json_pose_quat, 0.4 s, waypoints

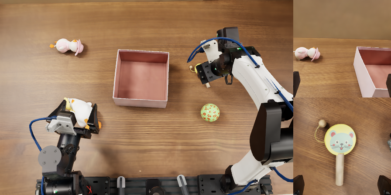R 392 -211 76, 27 9 -96, 36 -93 2, 79. L 240 225 182, 98 -18 -7, -18 -98 7, 95. Camera 32 26 896, 31 -1 -95, -2 -100 0
{"right": {"position": [0.392, -0.211, 0.076], "rotation": [0.019, -0.973, -0.184, -0.140], "gripper": 0.079}, "left": {"position": [0.240, 0.225, 0.182], "rotation": [0.087, 0.730, -0.039, 0.676], "gripper": 0.095}}

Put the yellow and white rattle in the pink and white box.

{"right": {"position": [0.390, -0.209, 0.022], "rotation": [0.021, -0.977, -0.171, -0.123], "gripper": 0.058}}
